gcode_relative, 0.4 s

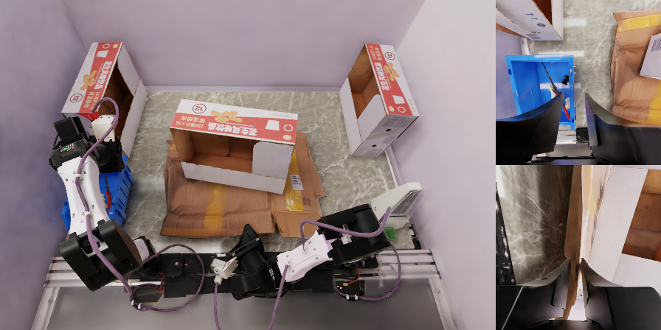R 83 7 64, 84 43 -32, 28 17 95, 22. L 267 396 182, 58 -4 -81, -5 -100 1, 40. Camera -191 45 943, 50 -6 -86, -5 -100 4

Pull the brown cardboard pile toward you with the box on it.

T1 G91 G1 X-19.7 Y-18.4 Z5.5 A-0.2 B0.0 C4.7 S66.1
T2 G91 G1 X6.8 Y-33.1 Z2.8 A-13.2 B1.1 C0.3 S0.0
